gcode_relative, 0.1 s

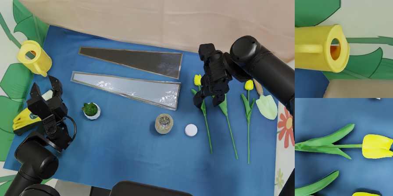R 434 -163 71, -19 -6 -98, 31 -95 0, 51. L 394 443 109, 71 58 -40, 64 -77 1, 51. Camera 154 12 1011, 27 5 -96, 18 -98 0

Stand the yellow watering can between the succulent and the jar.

T1 G91 G1 X0.0 Y0.0 Z0.0 A0.0 B0.0 C0.0 S49.8
T2 G91 G1 X1.0 Y1.1 Z0.0 A0.4 B-0.2 C-0.1 S50.1
